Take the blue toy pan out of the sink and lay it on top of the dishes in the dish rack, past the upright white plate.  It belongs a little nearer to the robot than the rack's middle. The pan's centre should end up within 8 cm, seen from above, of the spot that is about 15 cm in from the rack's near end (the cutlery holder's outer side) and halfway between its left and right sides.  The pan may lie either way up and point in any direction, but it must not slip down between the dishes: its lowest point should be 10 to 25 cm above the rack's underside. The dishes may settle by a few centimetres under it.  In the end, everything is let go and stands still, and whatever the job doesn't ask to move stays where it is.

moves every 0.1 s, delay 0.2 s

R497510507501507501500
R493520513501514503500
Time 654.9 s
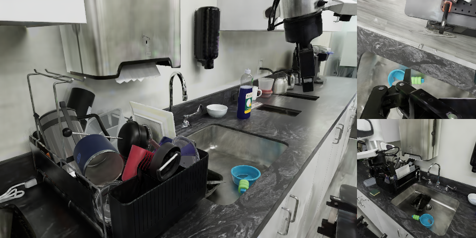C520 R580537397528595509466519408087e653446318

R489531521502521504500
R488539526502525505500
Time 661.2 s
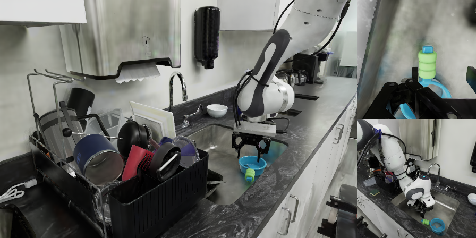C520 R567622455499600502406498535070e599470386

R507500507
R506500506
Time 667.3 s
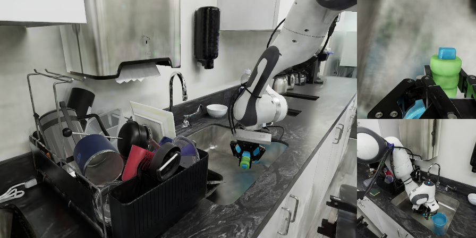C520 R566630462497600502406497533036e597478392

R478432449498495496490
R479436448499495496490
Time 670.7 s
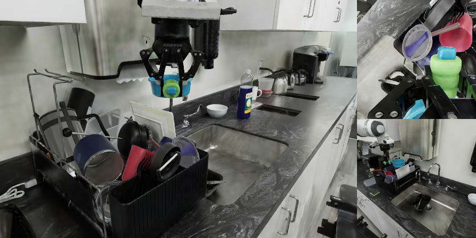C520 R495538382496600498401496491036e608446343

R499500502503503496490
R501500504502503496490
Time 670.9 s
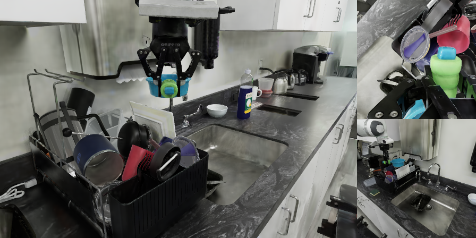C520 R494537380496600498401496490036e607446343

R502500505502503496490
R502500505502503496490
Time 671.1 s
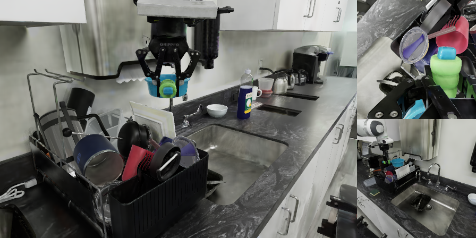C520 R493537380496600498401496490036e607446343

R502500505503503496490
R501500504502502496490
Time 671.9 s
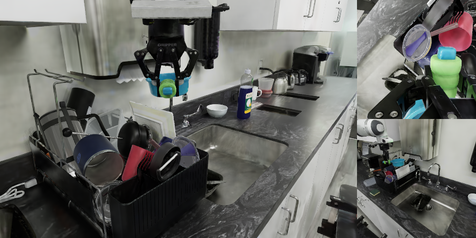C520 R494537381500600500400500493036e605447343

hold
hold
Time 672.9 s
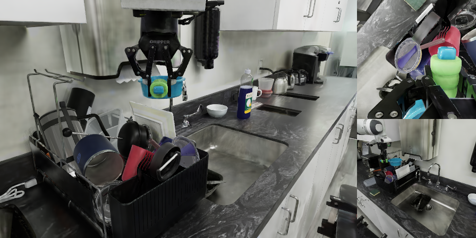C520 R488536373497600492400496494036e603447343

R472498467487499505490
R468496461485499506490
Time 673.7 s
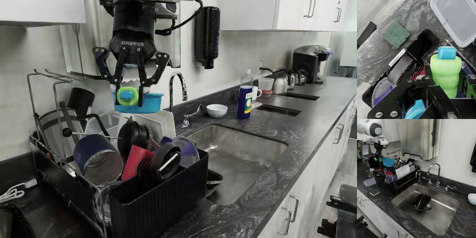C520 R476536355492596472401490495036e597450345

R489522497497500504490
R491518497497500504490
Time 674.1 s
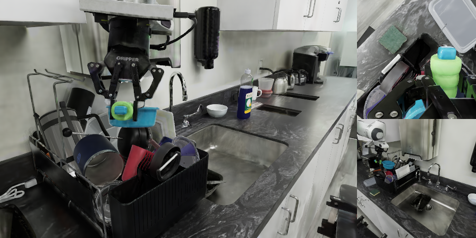C520 R474543353492595469401490495036e593452346

R496513497498500504490
R497511497498500504490
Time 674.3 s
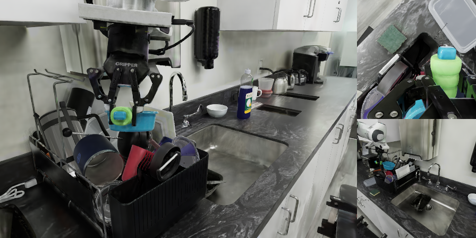C520 R474545353492595469401490495036e592453347

R497510497498501504490
R497510497498501505490
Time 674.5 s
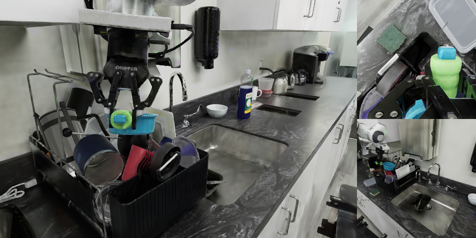C520 R473547354492595469401490495036e592453347

R498511497498501505490
R498510497498500504490
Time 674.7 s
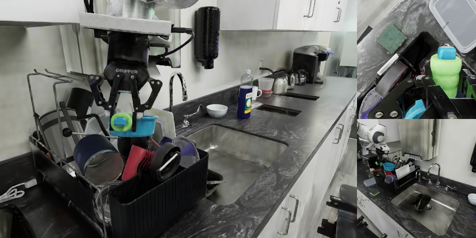C520 R473548354492595469401490495036e591453347

R498507497498500504490
R497504497498500504490
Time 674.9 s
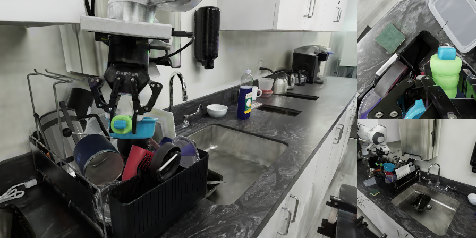C520 R473549354492595469401489495036e591453347

R497503497498500504490
R497502497498501504490
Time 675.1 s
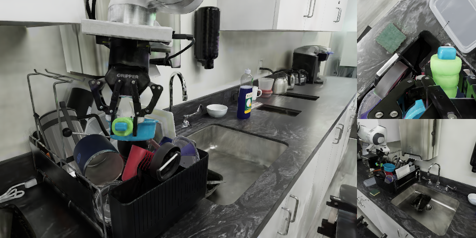C520 R474550354492595469401490495036e591453347

R497502497498501504490
R499502497498500503490
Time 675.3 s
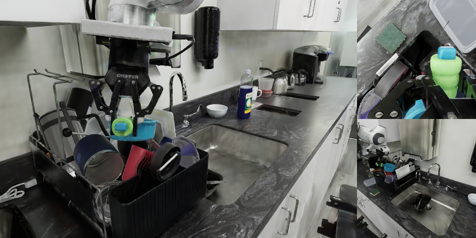C520 R473550354491595469401489495036e591453347

hold
hold
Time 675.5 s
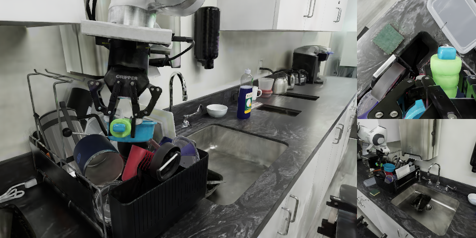C520 R473550353490594468401488495036e591453347

R502498501
R502497502
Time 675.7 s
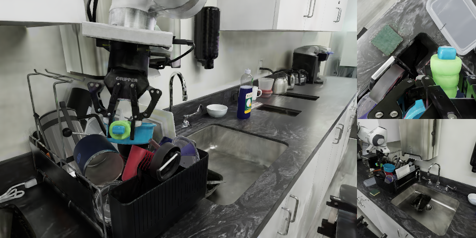C520 R472551352489594467401487495036e591453347

R502497501
R502497500
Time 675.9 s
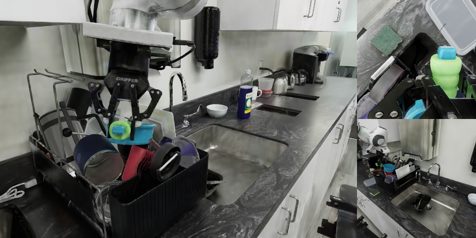C520 R472551353489594467401486495036e591453347

R502498499
R502499499
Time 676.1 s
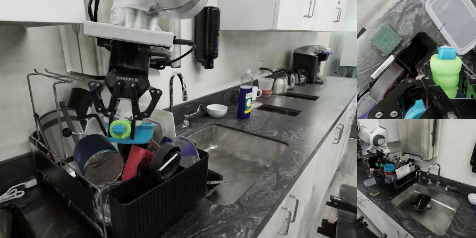C520 R472551353488594467401486495036e592453347

hold
hold
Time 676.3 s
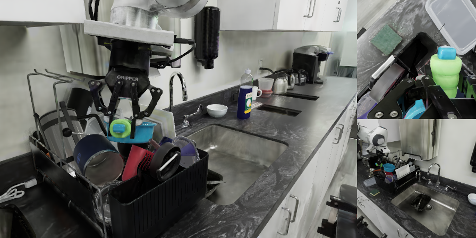C520 R473550353488594467401486495036e592453347

hold
hold
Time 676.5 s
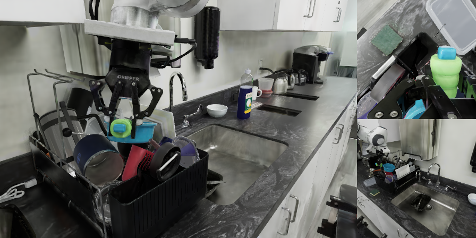C520 R473550353488594467401486495036e592453347

R500500500500501500534
R500500500500501500534
R500500500500500500534
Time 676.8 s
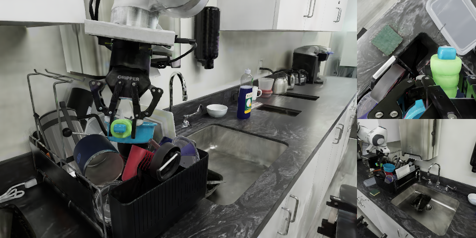C520 R473550353488594467401486495036e592453347

R500500501500500500527
R500501500500500500518
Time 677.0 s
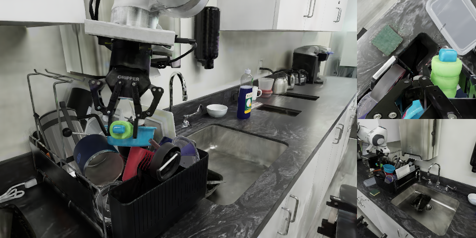C520 R473550353488594467401486495047e592453347

R500501500500500500510
hold
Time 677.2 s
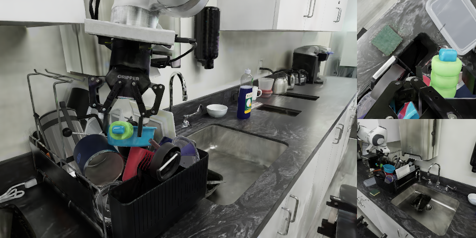C520 R473550353488594467401486495064e592453347

hold
hold
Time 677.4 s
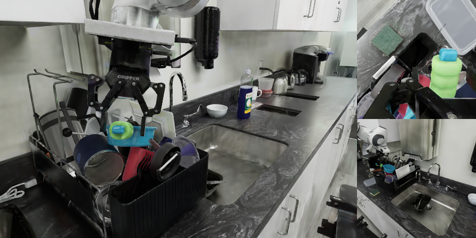C520 R473550353488594467401486495069e592453347

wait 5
R501491504
R502481507
R505467511
R508456513
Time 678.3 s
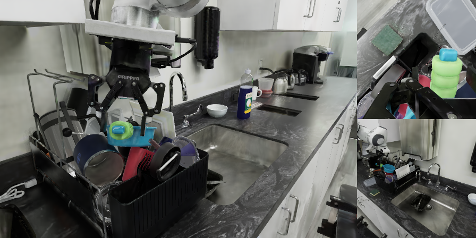C520 R473550353488594467401486495069e592453347

R515447506500500499509
R521443499499500498509
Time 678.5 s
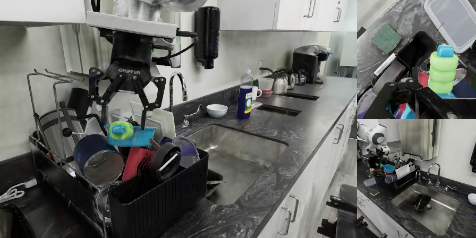C520 R473546355487594468401485495069e594452347

R526446490499500498516
R529451486499500498509
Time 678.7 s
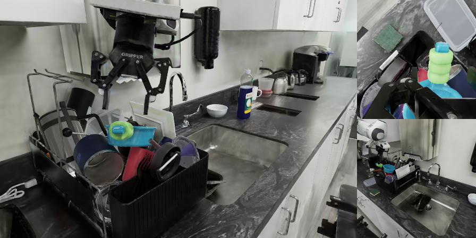C520 R475538356487594468401484495075e597450346

R522468489500501498508
R516484493
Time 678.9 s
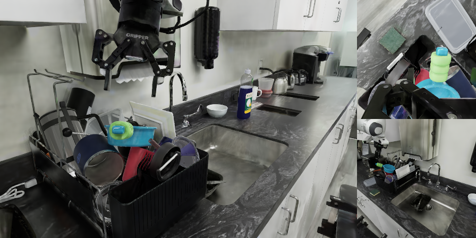C520 R478530354486594467401484494084e601448344

R510496497499501497500
R506502498499501496500
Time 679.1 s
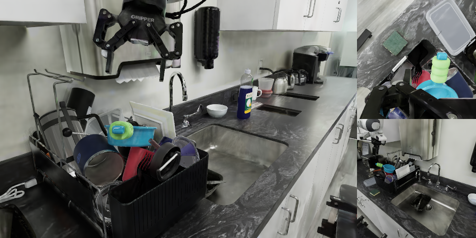C520 R481524353486594468402483494087e605446342

R504503499499501497500
R502501500
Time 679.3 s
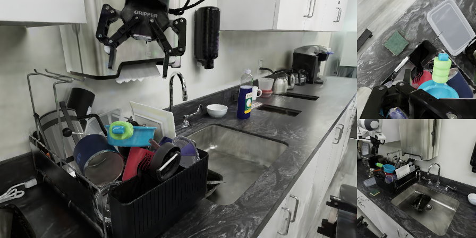C520 R482523352486594468402484494087e606446341

hold
hold
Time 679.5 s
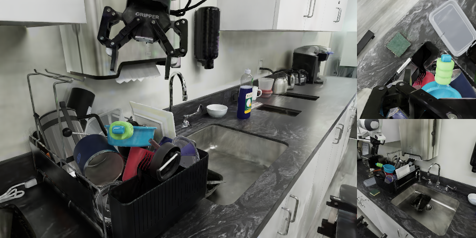C520 R483524352487594467401485495087e606446341

hold
R498499501
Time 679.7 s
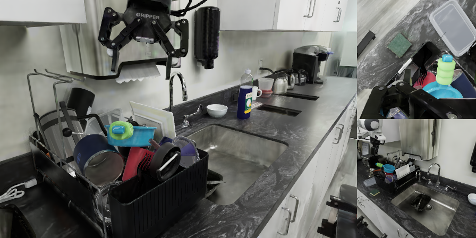C520 R483524352488594467401485495087e606446341

R498499501
R498499501
R498499501
R498499501
R498499500
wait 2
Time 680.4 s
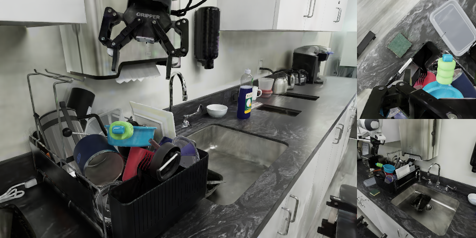C520 R483524352488594467401486495087e606446341

hold
hold
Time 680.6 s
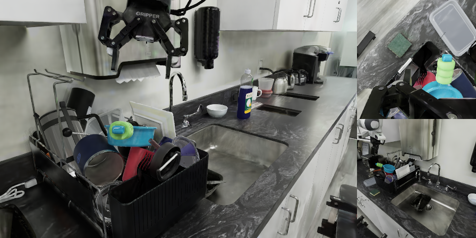C520 R483524352488594467401485495087e606446342

hold
hold
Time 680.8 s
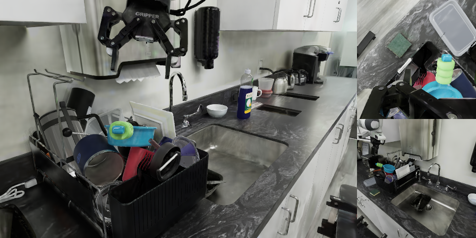C520 R483524352488594467401486495087e606446342

hold
hold
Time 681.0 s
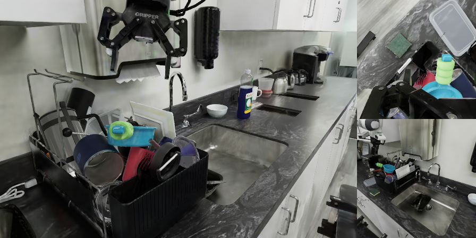C520 R483524352488594467401486495087e606446342

hold
hold
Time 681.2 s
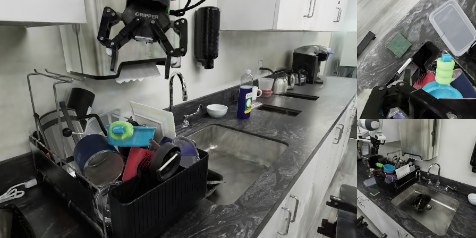C520 R483524352488594467401486495087e606446342

hold
hold
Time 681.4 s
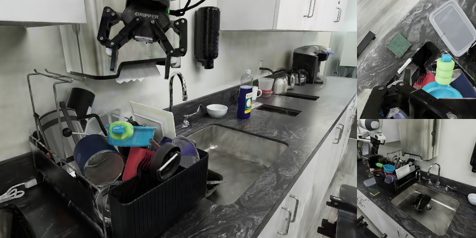C520 R483524352488594467401486495087e606446342

hold
hold
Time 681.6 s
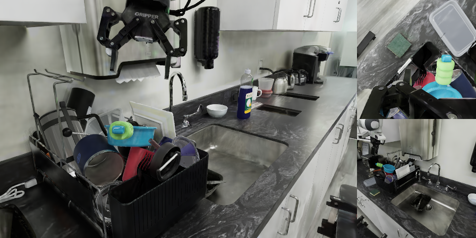C520 R483524352488594467401486495087e606446342

hold
hold
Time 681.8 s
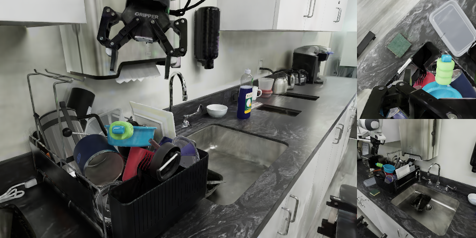C520 R483524352488594467401486495087e606446342

hold
hold
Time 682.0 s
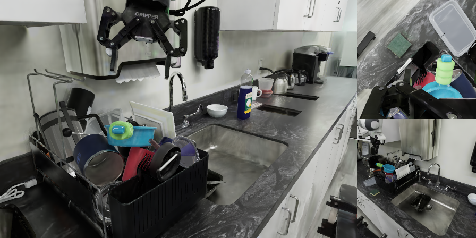C520 R483524352488594467401486495087e606446342

done
